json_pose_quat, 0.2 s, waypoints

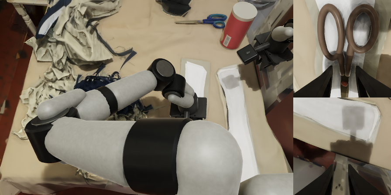R 440 -164 123, 0 0 -100, 95 31 0, 21. L 302 55 23, -10 -23 -97, 19 95 -25, 33. Camera 7 222 755, 46 -4 -89, -4 -100 2
{"right": {"position": [0.440, -0.164, 0.123], "rotation": [0.000, 0.587, 0.810, -0.003], "gripper": 0.021}, "left": {"position": [0.302, 0.055, 0.023], "rotation": [0.039, -0.099, -0.987, 0.122], "gripper": 0.033}}

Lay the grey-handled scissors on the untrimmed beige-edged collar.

{"right": {"position": [0.441, -0.164, 0.123], "gripper": 0.022}, "left": {"position": [0.302, 0.056, 0.029], "rotation": [0.041, -0.101, -0.987, 0.121], "gripper": 0.034}}
